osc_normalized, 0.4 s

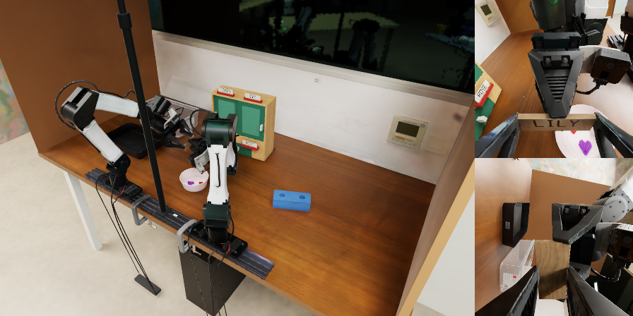R 229 49 182, -11 99 2, -18 -4 98, 29. L 227 70 192, 16 -93 -34, -98 -10 -18, 71. Camera -598 -742 901, 67 47 -57, 57 -82 -1

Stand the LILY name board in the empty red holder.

[-0.001, 0.000, 0.000, 0.004, -0.009, 0.015, -0.22, -0.002, -0.001, -0.002, 0.000, -0.002, 0.001, 0.36]
